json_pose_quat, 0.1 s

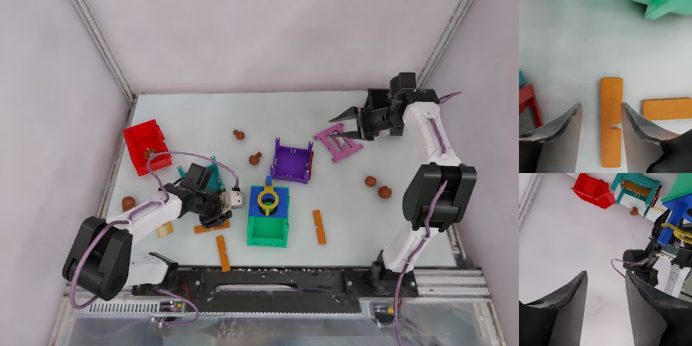R 376 -178 260, 23 75 -62, -88 -11 -46, 36. L 196 163 42, 13 -54 -83, -98 -20 -2, 35. Camera -174 13 968, 50 3 -87, 1 -100 -3
{"right": {"position": [0.376, -0.178, 0.260], "rotation": [0.410, -0.733, 0.524, 0.139], "gripper": 0.036}, "left": {"position": [0.196, 0.163, 0.042], "rotation": [0.175, 0.740, -0.607, 0.229], "gripper": 0.035}}

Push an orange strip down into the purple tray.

{"right": {"rotation": [0.411, -0.733, 0.524, 0.140]}, "left": {"position": [0.189, 0.164, 0.024], "rotation": [0.176, 0.745, -0.607, 0.213]}}
